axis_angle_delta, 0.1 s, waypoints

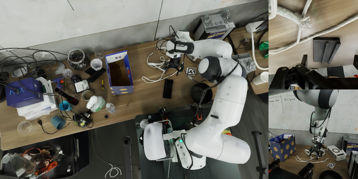R 496 23 63, -62 16 -76, -25 -97 0, 89. Camera 74 339 1309, 25 -1 -97, -7 -100 0

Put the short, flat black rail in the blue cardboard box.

position: -0.7 0.2 -0.5; rotation: -0.22 -0.57 0.79 0.3; gripper: 8.0
